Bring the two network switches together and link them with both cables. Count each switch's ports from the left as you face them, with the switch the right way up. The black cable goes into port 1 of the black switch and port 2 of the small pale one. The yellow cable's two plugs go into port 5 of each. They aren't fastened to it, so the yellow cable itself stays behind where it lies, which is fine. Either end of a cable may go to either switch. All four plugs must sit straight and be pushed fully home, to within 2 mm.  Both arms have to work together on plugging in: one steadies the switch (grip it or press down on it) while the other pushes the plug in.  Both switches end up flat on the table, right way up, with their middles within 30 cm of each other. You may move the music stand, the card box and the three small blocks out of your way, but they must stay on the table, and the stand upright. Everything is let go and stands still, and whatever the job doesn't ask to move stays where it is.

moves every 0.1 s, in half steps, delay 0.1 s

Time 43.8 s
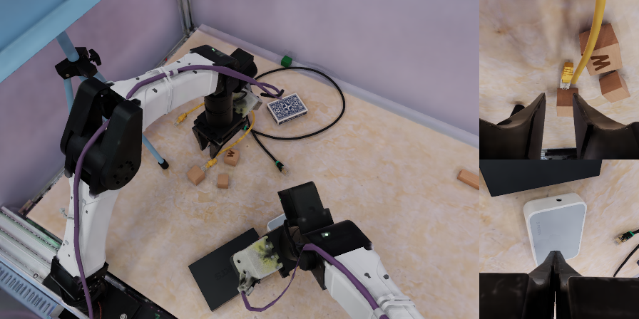C562 R531674297479594525453468582000 L488681348498600499573501432028

L501502497
hold
hold
hold
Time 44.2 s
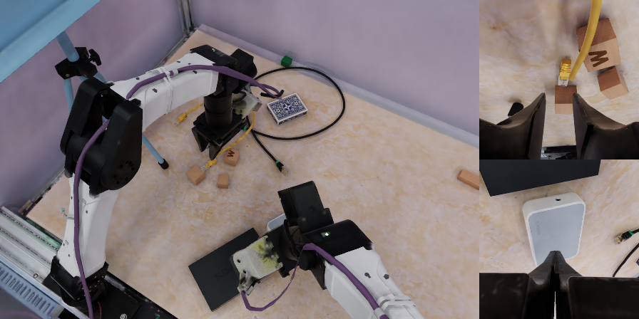C562 R531674297479594525453468582000 L488681348498600498573500432028

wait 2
L503520498500508500500
L504534495501514502500
L505544493501518502500
L503548489501518502500
L502544495501514502500
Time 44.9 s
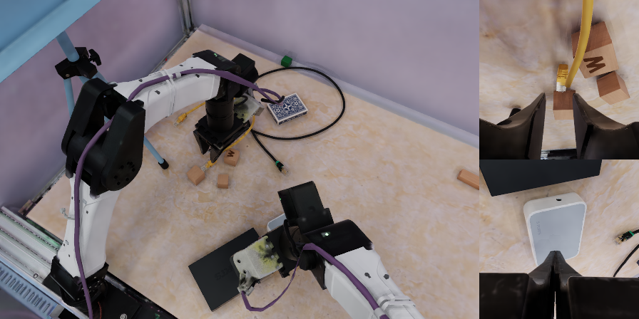C562 R531674297479595525453468582000 L489684346498600498569500428028

L500538500502512499500
L499532503502508499500
L501530502502506499500
L500530500
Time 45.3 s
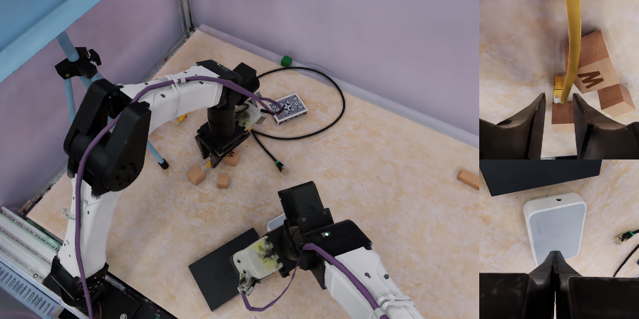C562 R531674297479595525453468582000 L489688346499600498566500425028

L499532498
L498530497
L498524497
L499516498
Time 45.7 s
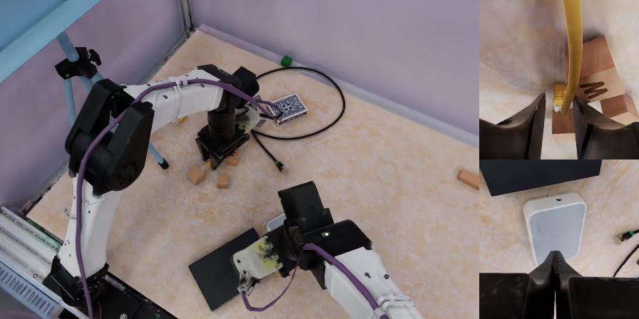C562 R531674297479595525453468582000 L489691346499600498566500425028

L499512498
L498512497
L498510497
L497510495
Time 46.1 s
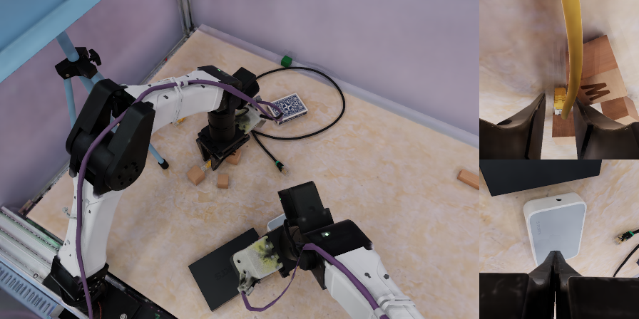C562 R531674297479595525453468582000 L489691346499600499565500424028

L497510495
L498510497
L498510497
L496510497
L498510497
L498510497
L497510495
L495506496499500503472
L498502497499500503472
L496502497499500503482
L495502498499500503489
